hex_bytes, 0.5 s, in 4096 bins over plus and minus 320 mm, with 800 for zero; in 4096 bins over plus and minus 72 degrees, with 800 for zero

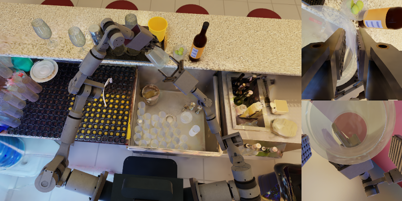R 74 787 543, -75 -44 49, -65 37 -67, 78. L 32 729 600, 55 76 35, 72 -64 27, 11. Camera 1602, 1 92 39, 100 -1 0

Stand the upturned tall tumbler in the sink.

8468068A48018007FE0048008087F67FA80580AFFF
